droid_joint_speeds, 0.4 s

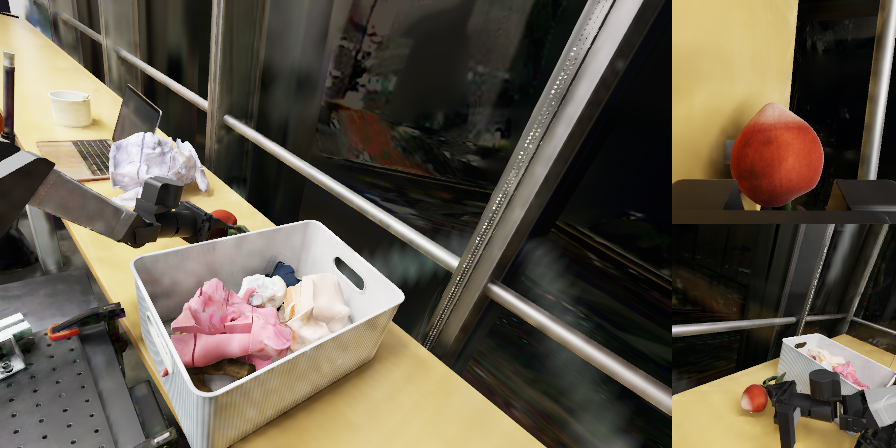R joints 31 144 99 24 7 -86, 608 287 69, 86 37 -36, 34 12 93, 19. Camera 281 -387 560, 62 62 -49, 77 -60 22

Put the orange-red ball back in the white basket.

[0.00, 0.00, 0.00, 0.00, 0.00, 0.00, 0.86]
